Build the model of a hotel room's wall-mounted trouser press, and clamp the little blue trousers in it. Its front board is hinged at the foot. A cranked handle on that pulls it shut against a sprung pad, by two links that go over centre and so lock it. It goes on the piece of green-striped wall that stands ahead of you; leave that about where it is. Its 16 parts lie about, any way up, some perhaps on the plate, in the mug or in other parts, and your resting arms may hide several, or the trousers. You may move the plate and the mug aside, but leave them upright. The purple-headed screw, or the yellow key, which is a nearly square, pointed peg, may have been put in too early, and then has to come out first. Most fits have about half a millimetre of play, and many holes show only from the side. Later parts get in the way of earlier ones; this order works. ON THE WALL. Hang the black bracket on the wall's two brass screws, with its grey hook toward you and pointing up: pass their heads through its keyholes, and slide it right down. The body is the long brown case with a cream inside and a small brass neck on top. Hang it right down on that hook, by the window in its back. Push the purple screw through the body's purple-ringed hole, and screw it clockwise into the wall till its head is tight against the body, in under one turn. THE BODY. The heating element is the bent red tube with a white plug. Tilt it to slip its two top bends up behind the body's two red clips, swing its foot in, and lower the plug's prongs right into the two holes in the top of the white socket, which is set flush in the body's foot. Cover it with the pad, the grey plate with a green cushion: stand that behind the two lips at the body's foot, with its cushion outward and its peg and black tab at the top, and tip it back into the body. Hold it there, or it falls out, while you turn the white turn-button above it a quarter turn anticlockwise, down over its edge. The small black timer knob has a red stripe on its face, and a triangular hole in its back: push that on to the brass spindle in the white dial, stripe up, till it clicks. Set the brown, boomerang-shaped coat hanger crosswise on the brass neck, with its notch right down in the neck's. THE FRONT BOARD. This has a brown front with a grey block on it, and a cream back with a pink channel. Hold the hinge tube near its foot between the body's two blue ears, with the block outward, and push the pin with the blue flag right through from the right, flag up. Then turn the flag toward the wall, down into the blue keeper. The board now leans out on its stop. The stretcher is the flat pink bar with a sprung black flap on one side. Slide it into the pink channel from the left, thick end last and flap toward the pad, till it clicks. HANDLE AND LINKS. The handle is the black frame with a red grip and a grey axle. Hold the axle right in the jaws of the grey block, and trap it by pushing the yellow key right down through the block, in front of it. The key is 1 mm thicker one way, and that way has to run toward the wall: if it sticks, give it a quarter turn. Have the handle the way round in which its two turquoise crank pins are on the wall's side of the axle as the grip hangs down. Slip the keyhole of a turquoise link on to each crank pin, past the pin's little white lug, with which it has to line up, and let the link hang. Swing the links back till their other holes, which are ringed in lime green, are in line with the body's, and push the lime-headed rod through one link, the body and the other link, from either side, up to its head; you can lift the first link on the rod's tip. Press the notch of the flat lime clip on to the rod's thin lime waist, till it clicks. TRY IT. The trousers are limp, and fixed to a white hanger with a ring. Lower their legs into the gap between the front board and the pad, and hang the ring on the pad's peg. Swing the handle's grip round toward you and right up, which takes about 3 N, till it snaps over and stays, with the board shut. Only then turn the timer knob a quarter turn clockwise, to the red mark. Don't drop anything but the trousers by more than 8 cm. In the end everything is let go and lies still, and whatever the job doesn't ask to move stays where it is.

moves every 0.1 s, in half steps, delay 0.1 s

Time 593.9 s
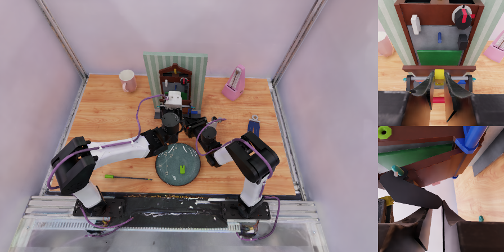C560 R496695373454510588500599489013 L490667376504506600600500496015

L500494500
L500494500
L500494500
L502494500
L500494500
L502494500
L500494500
L502494500
L500496500
L500496500
L500496500
L500496500
L500502500
L500508502502498500490
L500514502
L500522504504498502490
